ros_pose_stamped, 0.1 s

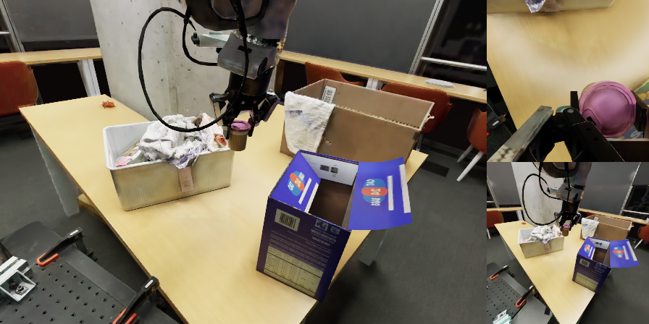R 607 -155 314, 15 24 -96, 83 -55 -1, 51. Camera 170 -432 549, 74 44 -52, 54 -84 6
pose: {position: {x: 0.6066, y: -0.1549, z: 0.3135}, orientation: {x: -0.873, y: -0.467, z: -0.123, w: 0.072}}
gripper: {position: 0.0507}

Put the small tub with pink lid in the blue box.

pose: {position: {x: 0.6384, y: -0.1938, z: 0.3062}, orientation: {x: -0.868, y: -0.473, z: -0.127, w: 0.081}}
gripper: {position: 0.0098}
